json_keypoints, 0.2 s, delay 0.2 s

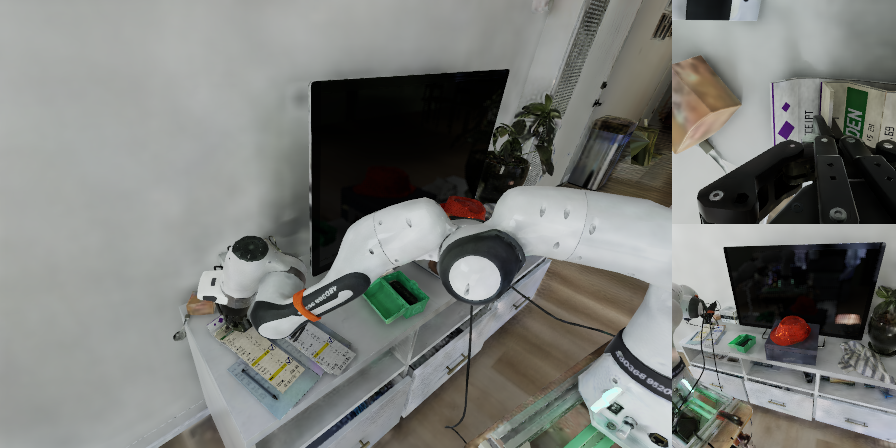R 590 -603 22, 16 -34 -93, -41 83 -37, 2. Camera 644 51 731, -42 -74 -53, -89 46 5
{"arm": {"points": [570.6, -562.7, 132.8, 594.8, -612.3, 25.7, 585.7, -593.6, 17.3]}}

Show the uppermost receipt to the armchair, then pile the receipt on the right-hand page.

{"arm": {"points": [568.9, -558.1, 131.8, 592.0, -607.0, 24.2, 584.0, -590.3, 16.8]}}
